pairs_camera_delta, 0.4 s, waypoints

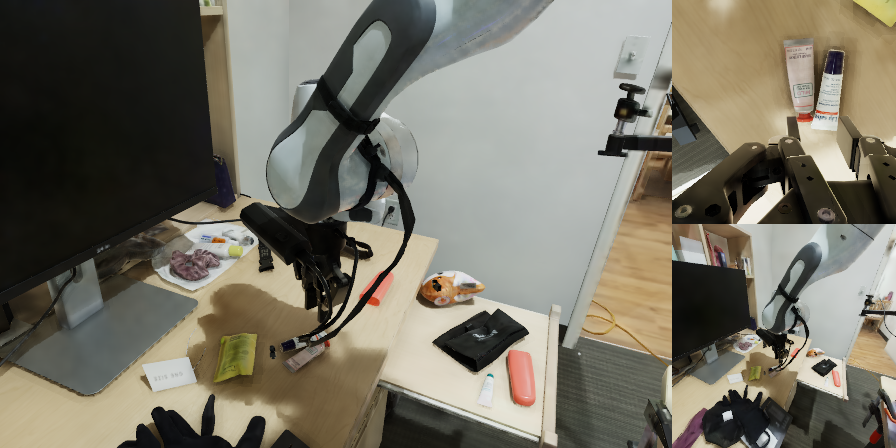R -28 131 720, -5 89 45, -58 -40 72, 32. Camera 536, 5 -89 -46

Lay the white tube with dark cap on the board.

position x=-25 y=+5 z=+10 rotation rx=+0.3 ry=+2.7 rz=+0.5 grip=+1
